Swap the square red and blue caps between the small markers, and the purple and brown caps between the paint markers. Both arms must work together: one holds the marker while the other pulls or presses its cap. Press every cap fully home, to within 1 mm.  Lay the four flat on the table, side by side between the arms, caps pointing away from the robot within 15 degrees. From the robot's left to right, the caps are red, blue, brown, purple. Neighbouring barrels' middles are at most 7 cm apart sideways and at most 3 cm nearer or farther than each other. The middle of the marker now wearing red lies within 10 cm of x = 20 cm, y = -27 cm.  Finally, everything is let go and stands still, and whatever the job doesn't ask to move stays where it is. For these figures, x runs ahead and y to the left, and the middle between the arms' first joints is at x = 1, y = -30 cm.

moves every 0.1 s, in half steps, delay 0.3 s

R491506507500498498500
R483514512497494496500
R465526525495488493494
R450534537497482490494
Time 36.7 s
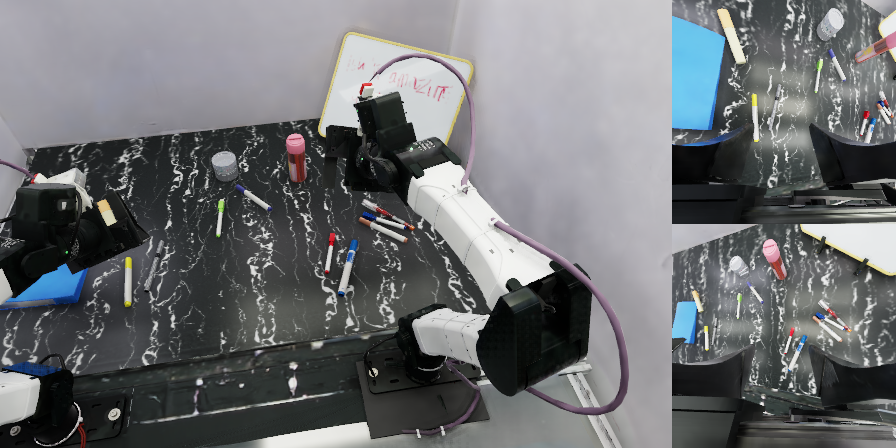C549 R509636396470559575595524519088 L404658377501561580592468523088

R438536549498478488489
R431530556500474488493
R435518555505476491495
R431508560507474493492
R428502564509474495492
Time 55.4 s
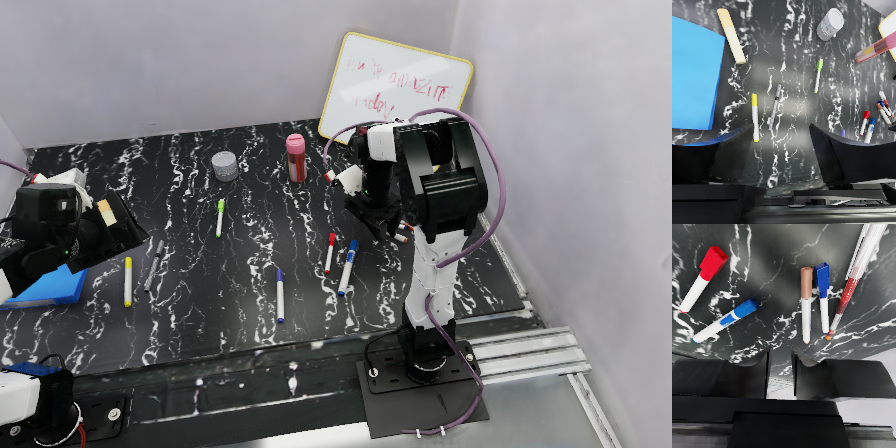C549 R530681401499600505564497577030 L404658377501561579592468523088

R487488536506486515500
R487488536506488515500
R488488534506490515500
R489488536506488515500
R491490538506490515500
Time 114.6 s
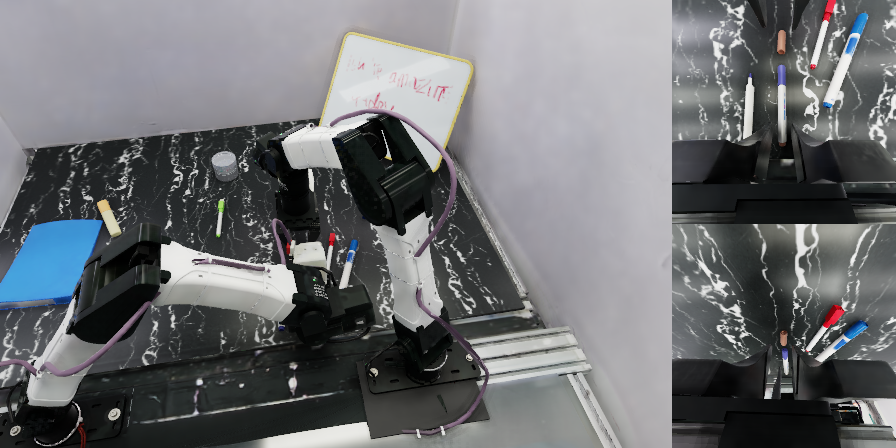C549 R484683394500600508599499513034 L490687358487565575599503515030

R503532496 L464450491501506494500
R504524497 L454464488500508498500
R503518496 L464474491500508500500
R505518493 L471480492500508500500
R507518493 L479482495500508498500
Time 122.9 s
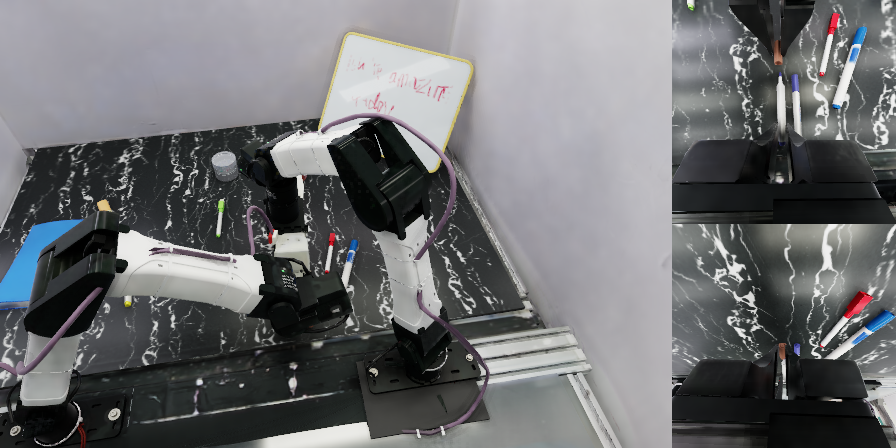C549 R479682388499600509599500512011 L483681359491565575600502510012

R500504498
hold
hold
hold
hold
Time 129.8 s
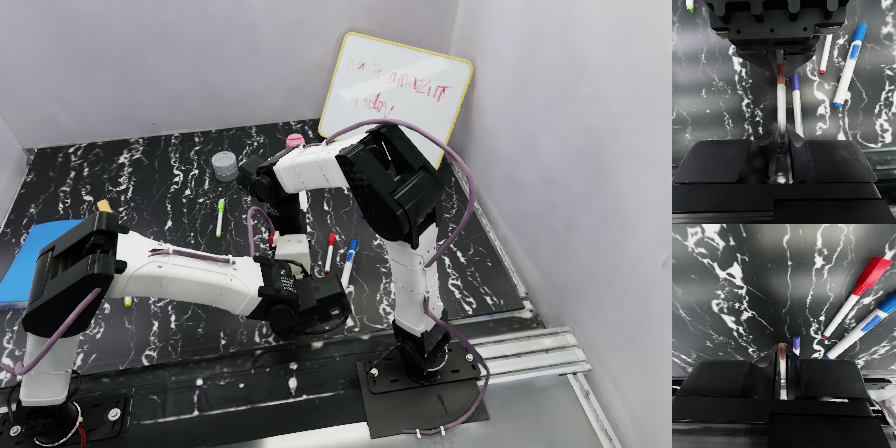C549 R480683381500599511599499511011 L483682359492565576600503508011

R498502498494496497490 L503498504
R498502498494496499490 L503500504
R500504498 L503500504
R502504498 L504502503
R502504500 L504502503
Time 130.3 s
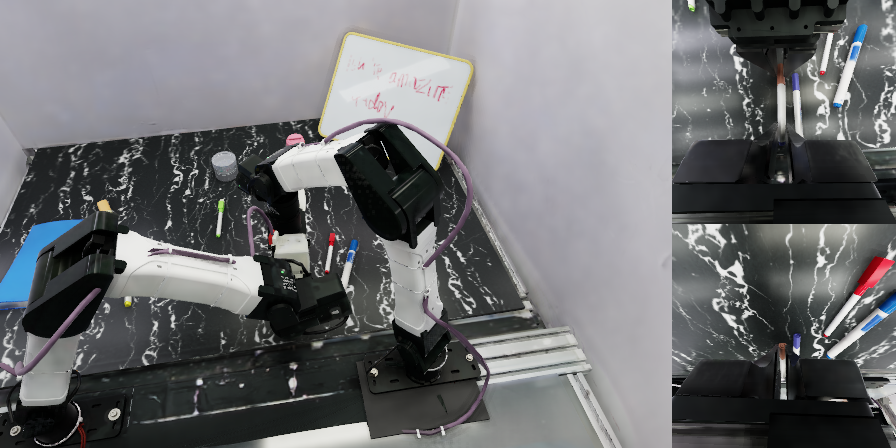C549 R480683381500600510599499512011 L483681358491565575600503509011

R500506500 L503502504
R500504500 L503504504
L501502504
L501502506
L501502506
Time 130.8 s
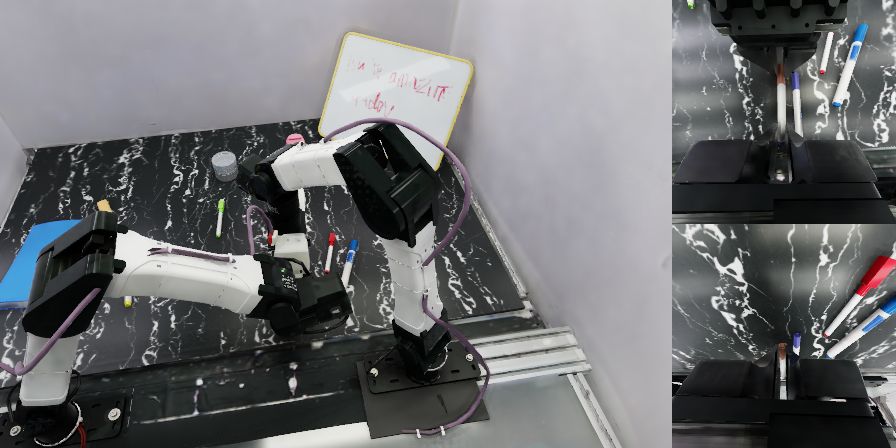C549 R480683380500600507599499513011 L483681358491566575600503509011

R500502502502500500524 L501502506
R498502502502500500524 L501502504
R498502502502502500522 L499502504
R499500504 L498504498
R499500506 L499506494
R499500506 L497506494
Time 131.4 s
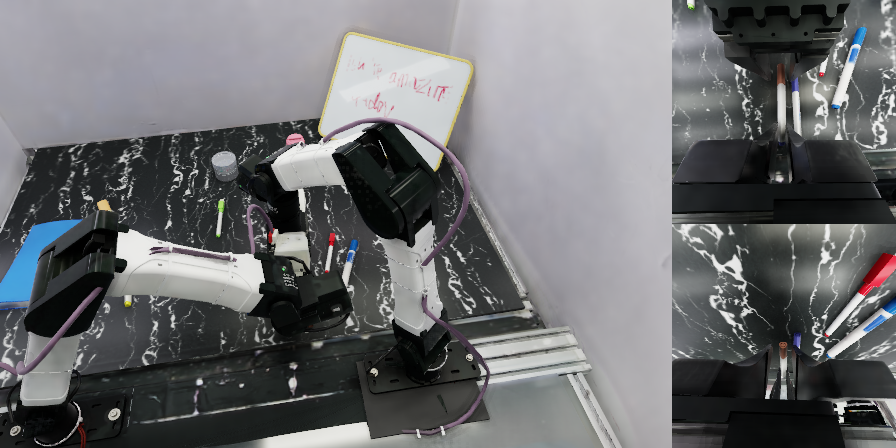C549 R480683380500600506599499513034 L483681359491565575599502510011

R499500506 L497506494
R498494518 L497504494
R496490531 L497504494
R496480549 L497504494
R498472565 L497504494
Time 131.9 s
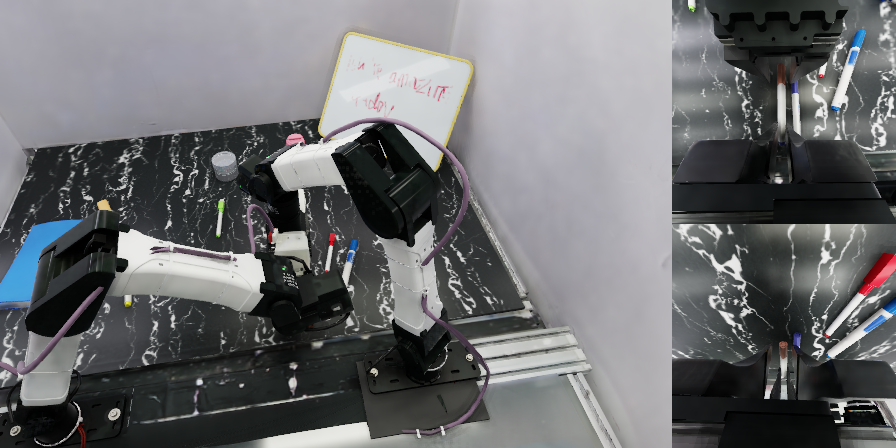C549 R480683380500600506599499513034 L484681360491565575599502510011

R519462566502504500500 L487504490498498502490
R538456558502508498500 L476504483498496502490
R557456553499512496500 L465510480498492502490
R567456552499514496500 L461512477500490500490
R552464542500510498500 L471502480500492498490
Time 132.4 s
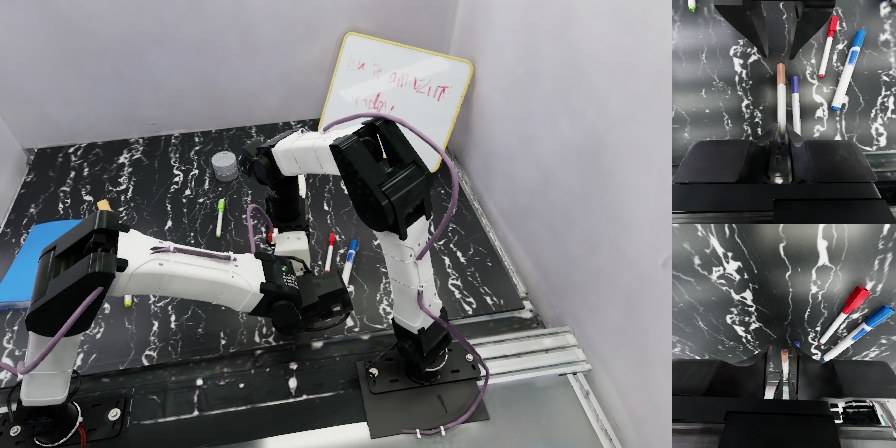C549 R480680389499600508600500509034 L483681359491565575599502510011

R554480541500510500500 L482502486501494496490
R550494540502508500500 L493500493501496494490
R543500537502506500500 L497500494503498494490
R537510535502506500500 L499498496503498494490
R528516531502504502500 L504496497503498494490
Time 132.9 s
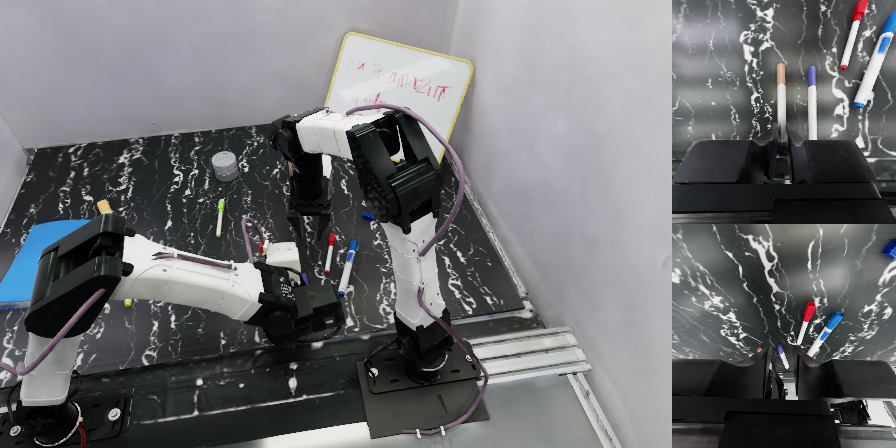C549 R491676398502600507600499498034 L478686357486566574599505514011

R524522529502504502500 L504496497501498494490
R522522527 L501498496
R517522524502502502500 L499500496
R512518515 L499500496
R510516511500500500500 L499500496
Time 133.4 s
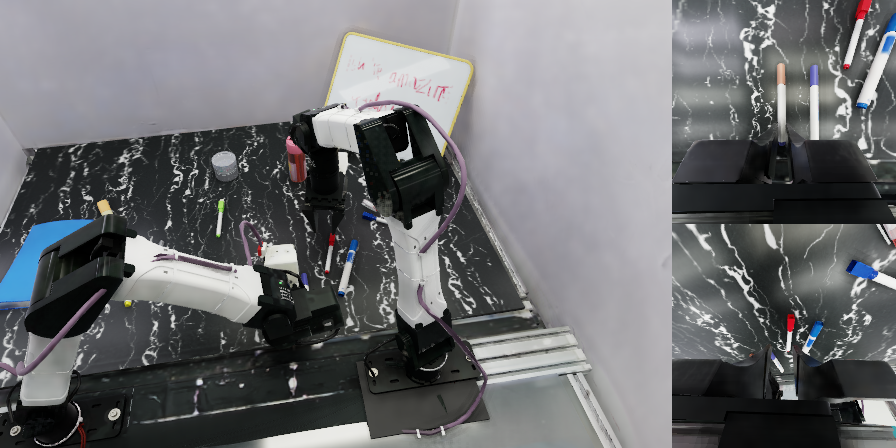C549 R498677404502600506600498492034 L478687357486566574599504515011

R510516511502500500500 L497500496
R514518512502502502500 L497500494
R516518514 L497500494
R514518512500502500500 L497500494
R509512509 L497500496
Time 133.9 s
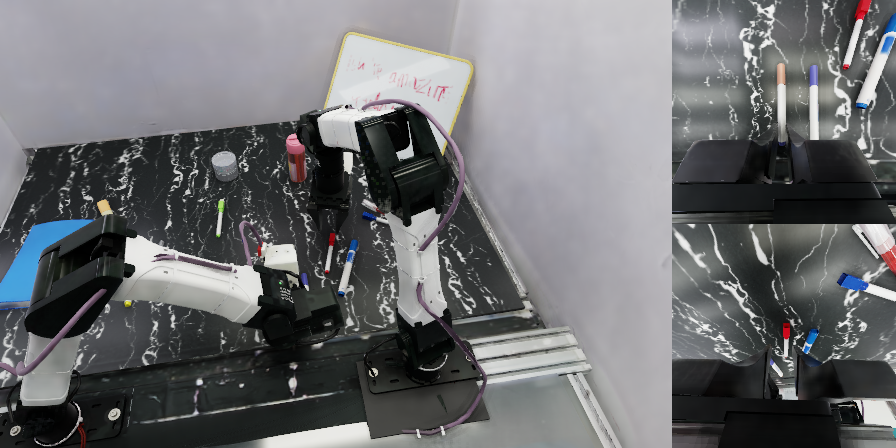C549 R499679406502600507599498490034 L478687357486565574599504515011

R503510506 L499500496
R501504506 L499500496
R501502506 L499500496
R501502506
R501502506
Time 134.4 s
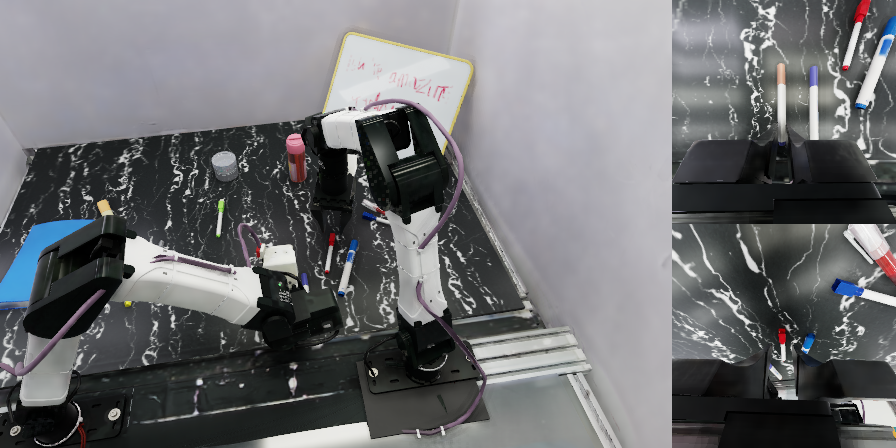C549 R501682407503600506599498488034 L478687357487565575599502516011

R503502504
R503502504
hold
hold
hold
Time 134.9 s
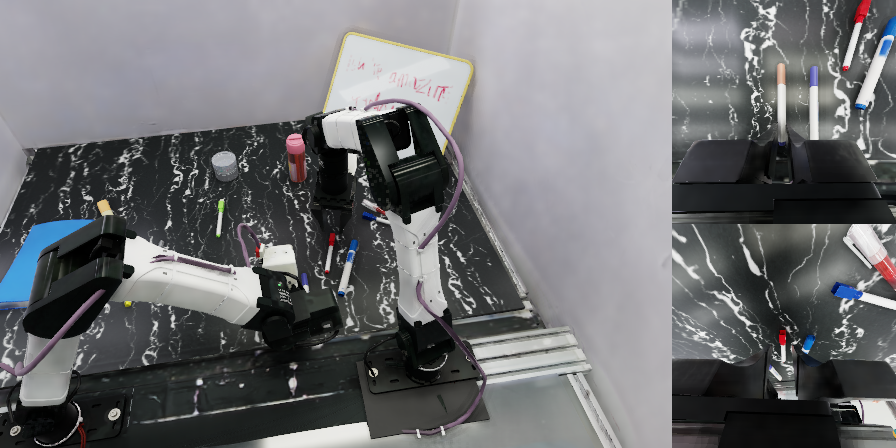C549 R501682408502600507599498489034 L478687357487565575599502516011

hold
hold
hold
hold
L498500500500500502519
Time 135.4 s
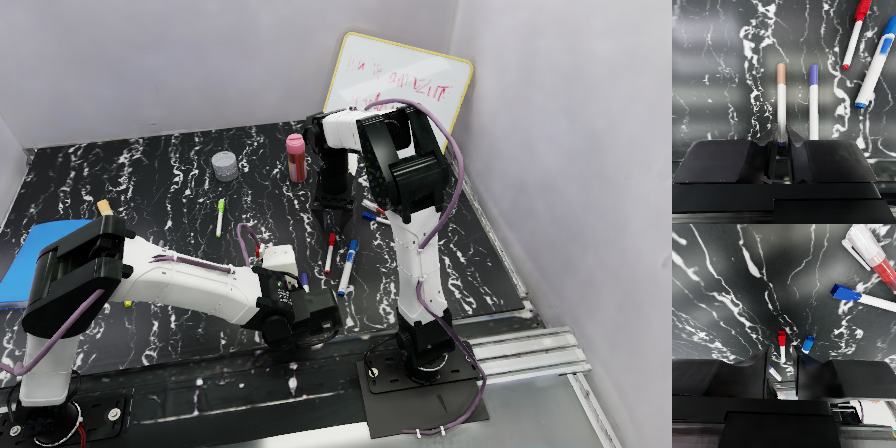C549 R502682408502600507599498489034 L478687356487565574599502516011

L498500500500502502519
L500500500500500502518
L504500501
L504500501
L506500501
L506500501
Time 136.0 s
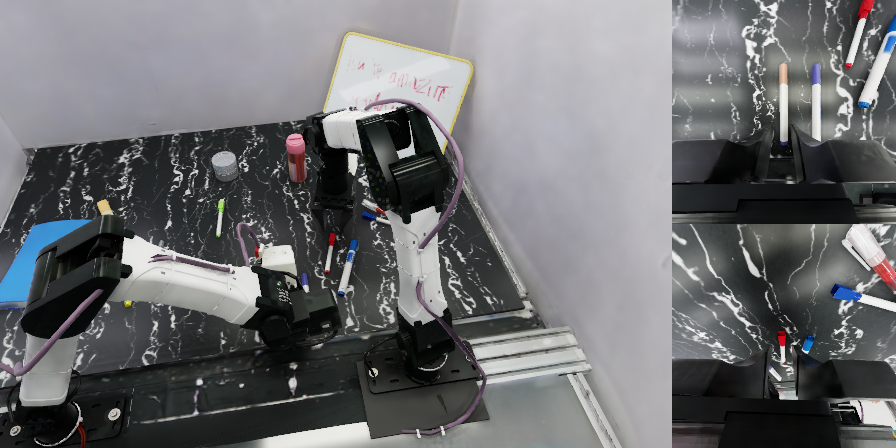C549 R502682408502600507599498489034 L477687356486566574599503516029

R497512496 L506500503
R497522494500498500500 L504500501
R497526494 L504500501
R496526497 L504500501
R492520501 L504500501
R492520503502496502500 L504500501
R494516503 L504500501
R496518501 L504500503
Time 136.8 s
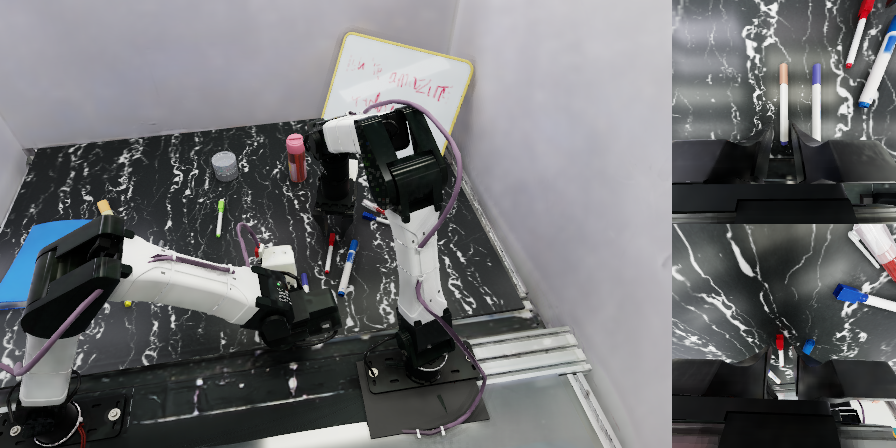C549 R502685407503600506599498489034 L477687356486566574599503516030

R496518501 L504500503
R494514501 L503500504
R494508501
R494504501
R496500499
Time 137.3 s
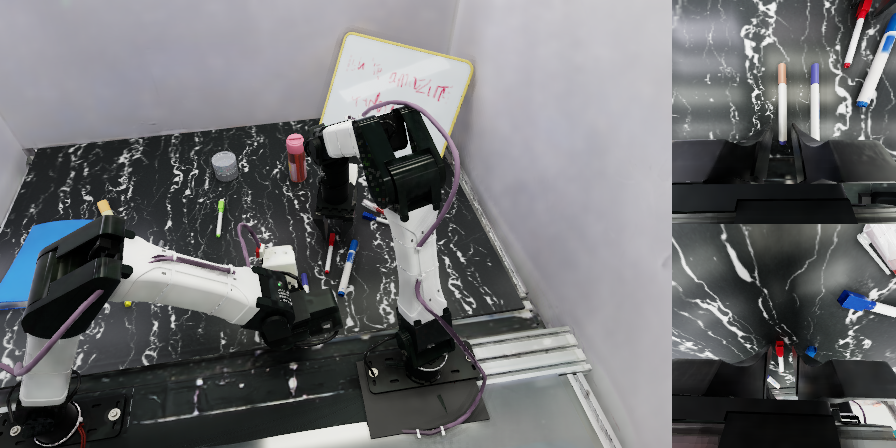C549 R502689407503600506599498489034 L478687356487566574599503515030

R496500499
R496500497
hold
R496500499
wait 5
R496490501504500501500
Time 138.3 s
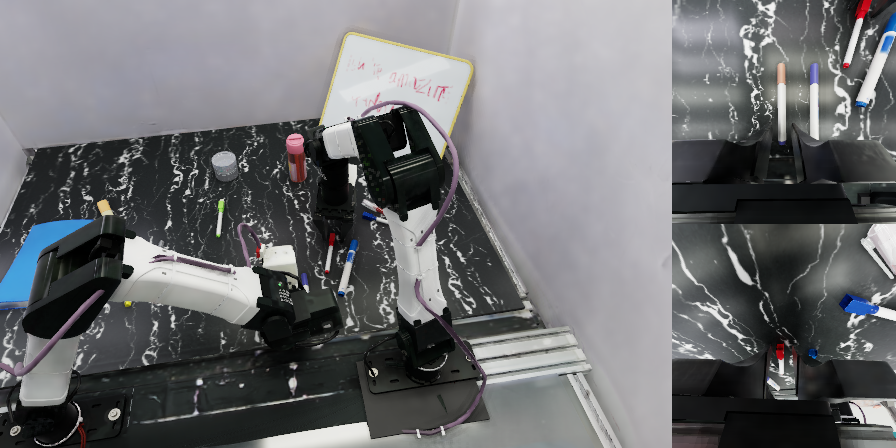C549 R502689407502600507599498490034 L478687356487566574599503515030

R494478503506500503500
R494476497
R493474493500500500500
R496480497
R498486500
R501490504
R503496506
R503502506
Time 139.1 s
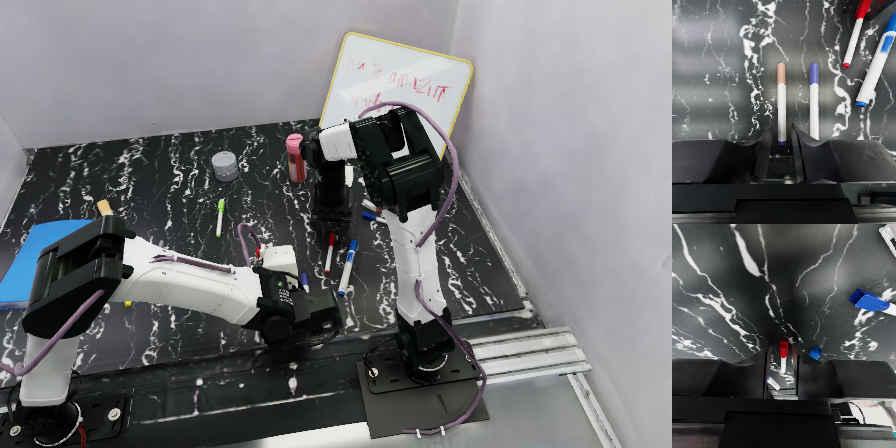C549 R500689406502600507600498493034 L478687356487566574599503515030

R503500504
R504500503
R504500503
R504500503
R504500503
R504500503
R504500501
R502500502
R502500502500502500466
R502500502500502500466
R504500501500500498478
R504500501500500498491
R504500501500500498491
R504500501500500498491
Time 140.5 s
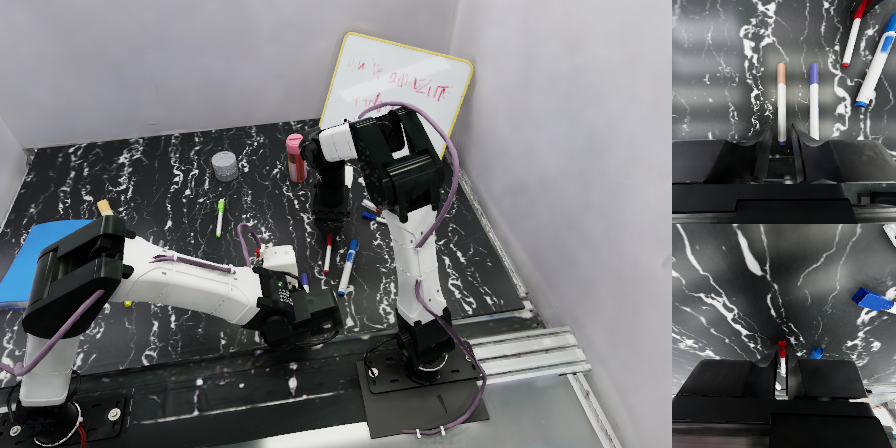C549 R500689406501600507600499492010 L478687356487566574599503515030

R503486504504500501491
R499474508508500503491
R498452512515500506491
R494430515519500508491
R492420517519500508491
R490420515517500508491
R487428510513500504491
R484428504508500503491
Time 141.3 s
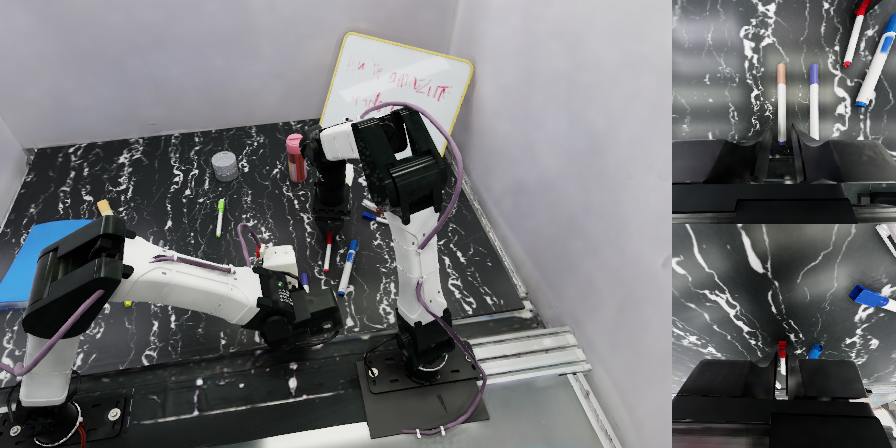C549 R499685407499599511600502492010 L478687356487565574599503515030

R469428492506496501491
R453428482504494499491
R433438464500490498491
R423450454497488496491
R436462458497490496491
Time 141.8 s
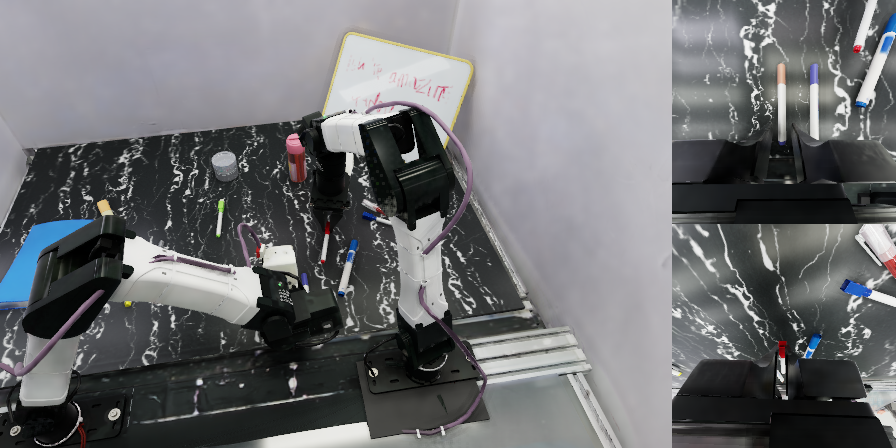C549 R498679406499599513600503491010 L478687356487565574599503515030

R440478456495492495491
R440492456495492495491
R431500453495492493491
R445498463495494495491
R443502465497494496491
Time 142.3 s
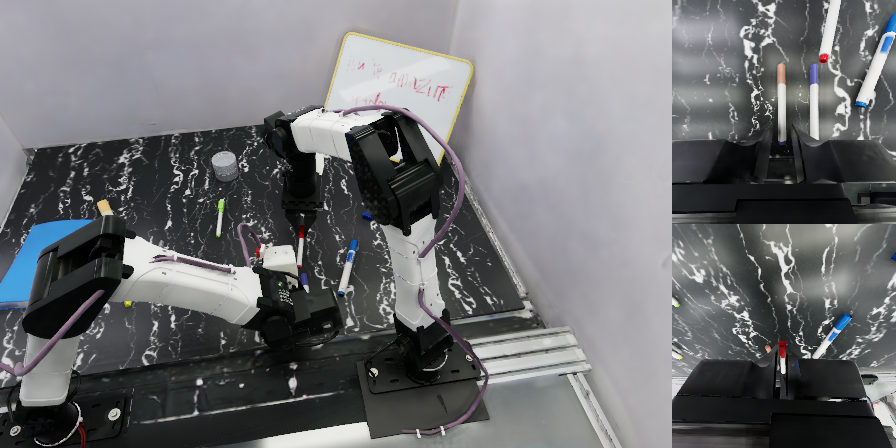C549 R484674398498599511600502500010 L478687356487565574599503515030

R443508467500494498491
R434516462502492498491
R424524456502488500491
R418526460504488501491
R437512482506494503491
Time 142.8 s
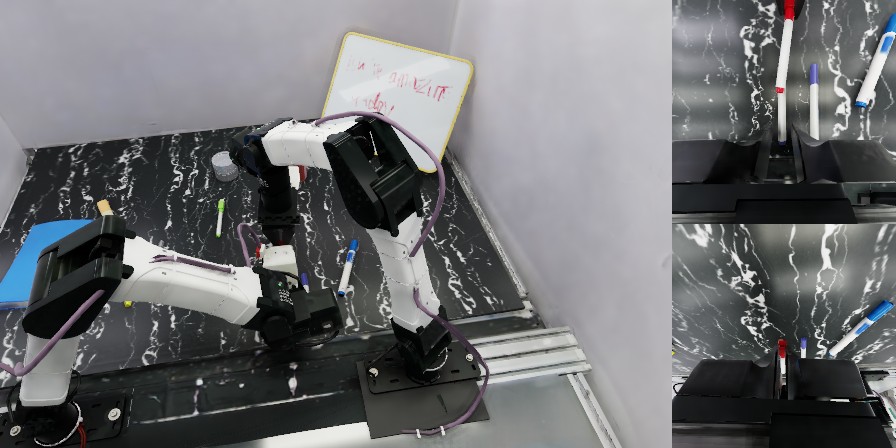C549 R473678388502600506600498506010 L478687356487565574599503515030

R449512497507498505491
R458514502509498505491
R467520506509498505491 L502486500501502496500
R475526507507498505491 L506474501503502492500
R481524507506498503491 L506458503504500487500
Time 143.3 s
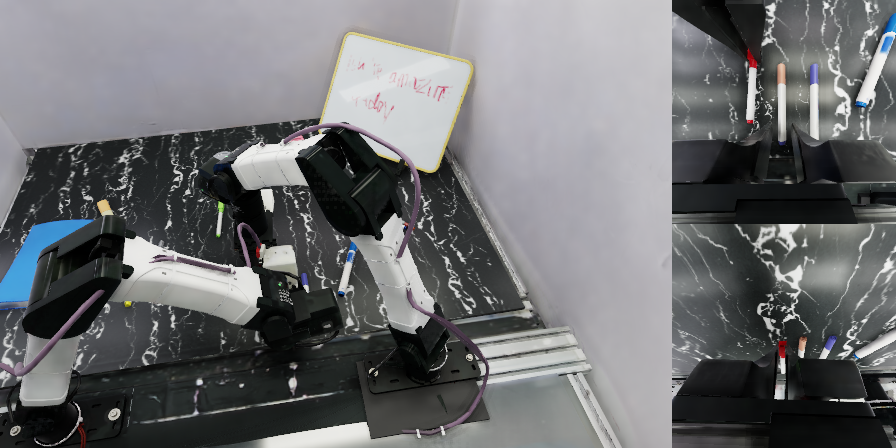C549 R464684380503600505599497512010 L478687356487565574599503515030

R491522505 L506440503504500483500
R492514503 L493438507504502485500
R494508503 L479444511503504490500
R494504503 L451466514500506498508
R496502501 L436482521499508504508
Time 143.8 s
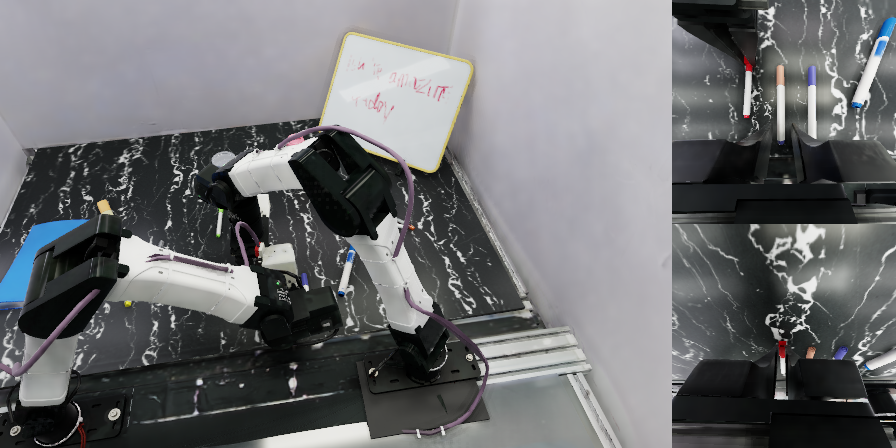C549 R461688381500600507599499512010 L478685356488565575599500516030

L448488521498506502506
L458488520498508500500
L472488518498508498500
L476490513498508498500
L486498514497506496500
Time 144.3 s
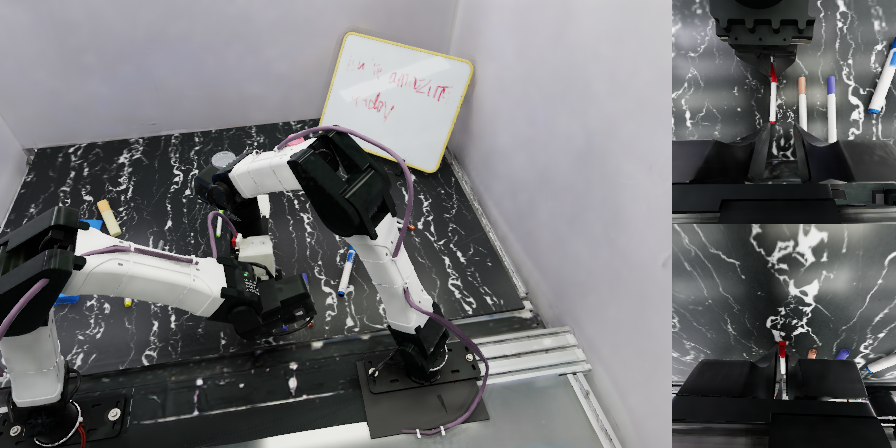C549 R461689381500600508599499512011 L467682358488565575599503513038

L497504510497504494500
L501510508497504492500
L503510508497502492500
L505514505497502492500
L507514505497502492500
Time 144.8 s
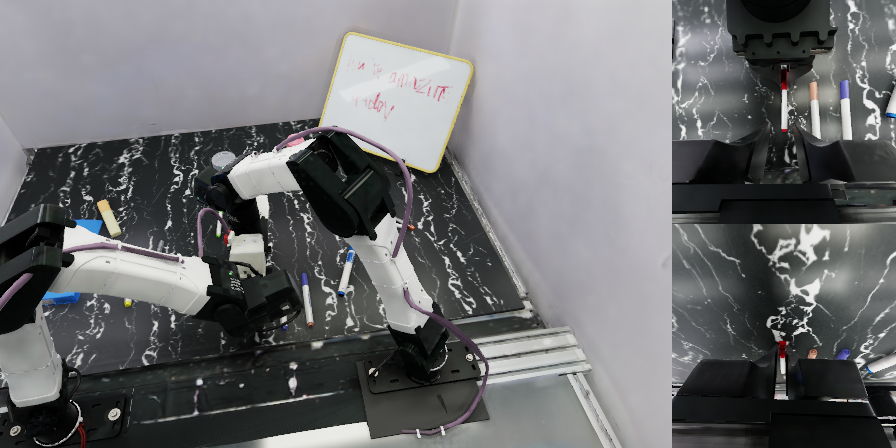C549 R461689381500600508599499512011 L463683360488564576599506511038

L507514505495502493500
L504516503495502495500
L504520503494502497500
L504520499494502497500
L502518500494502499500
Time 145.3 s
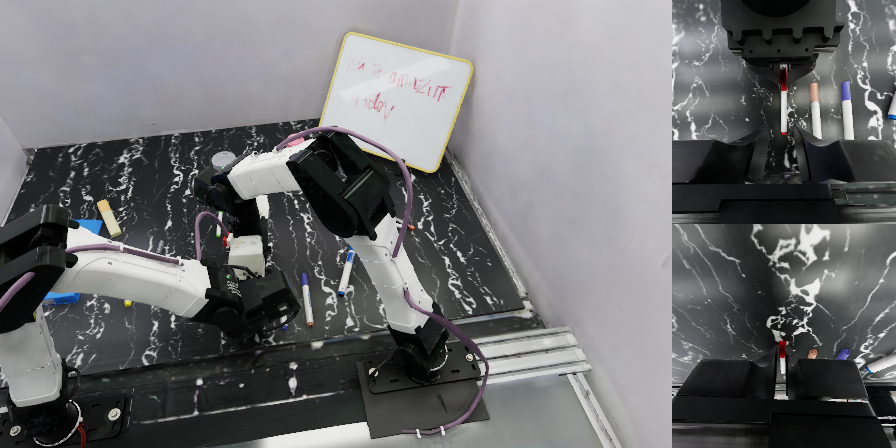C549 R461689381501600508599498512011 L463685361490563577599504510038

L502512498494502497500
L502508500494502497500
L502508498494502497500
L502508498494502497500
L500508498494502499500
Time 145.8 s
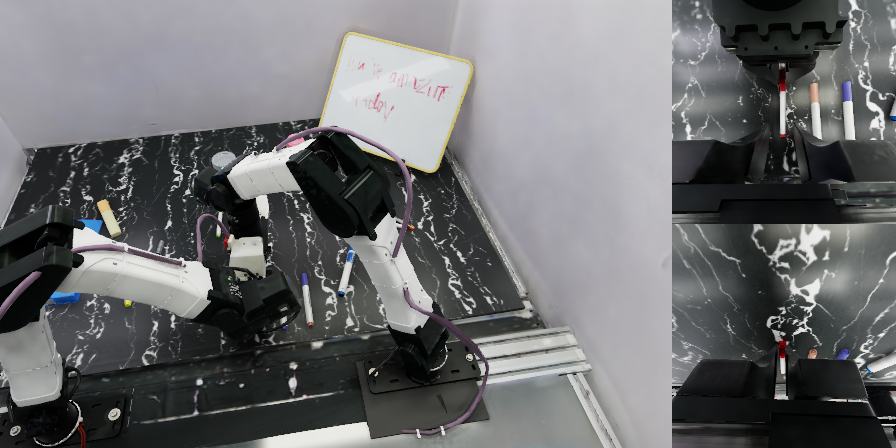C549 R461689381501600509599498513011 L463686362490563577599503510038

L502504500
L500504498
L500504498
L499504496
L497504496
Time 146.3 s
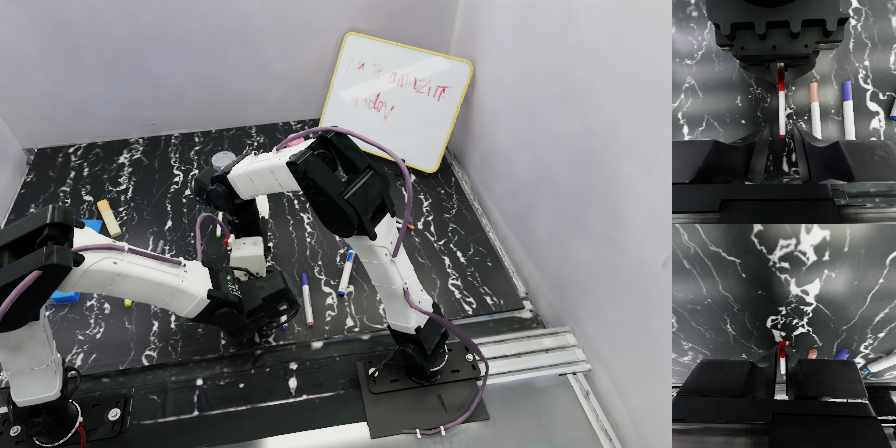C549 R461689381501600509599498513011 L464687362491564576599503510038

L497504496
L497504496
L499504496
L499504496
L497502496
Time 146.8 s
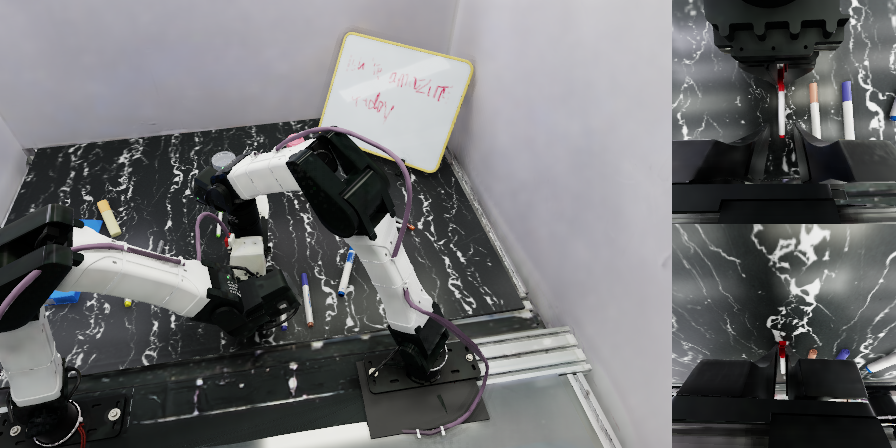C549 R461689381501600508599498513011 L464687362491565576600503510038

L497502496500500500462
L498502498500500500462
L494502497500500502476
R496500501 L496498499500500502493
R496500501 L496498499501500504493
R496500501 L496498499500500502493
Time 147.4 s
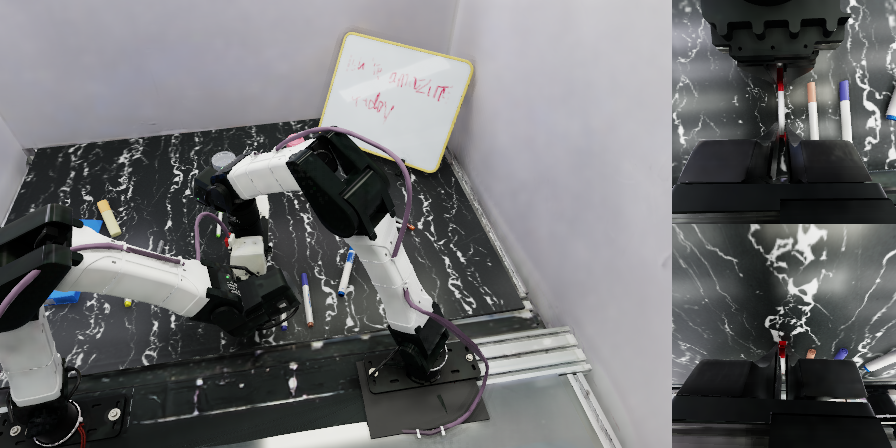C549 R461689381502600509599497513010 L464687362492565575600501509008

R496492501 L496488499
R496482501499502504491 L496480499
R496472501 L496468499502500500493
R496462501501502506491 L498456498
R496454503503500508491 L500448500503500496493
R500450502505500505491 L504444501503500496493
R501452510507500505491 L508448501505498493493
R503454520509502507491 L510452503505498493493
